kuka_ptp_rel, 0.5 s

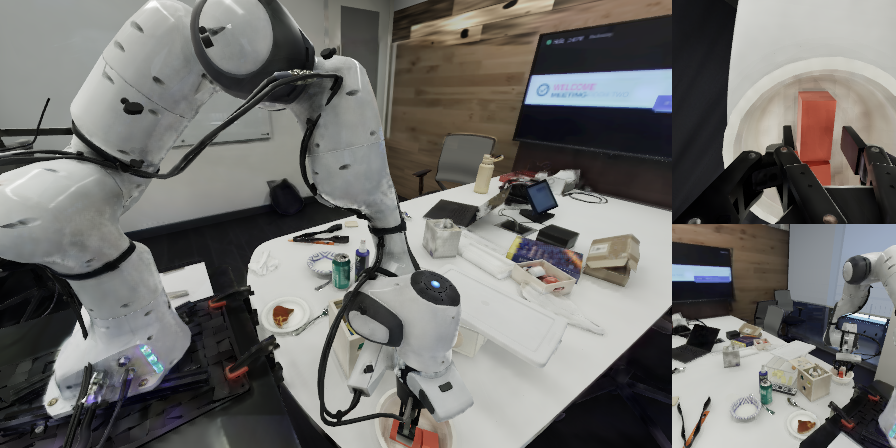R joints -21 45 -13 -124 34 166 -9, 401 -324 57, -2 0 -100, 83 56 -1, 43. Camera 126 -511 649, 46 77 -44, 86 -52 0

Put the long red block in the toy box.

PTP_REL {A1 -0.88, A2 1.65, A3 1.04, A4 0.79, A5 0.36, A6 1.10, A7 -0.41}
GRIP(43.0)
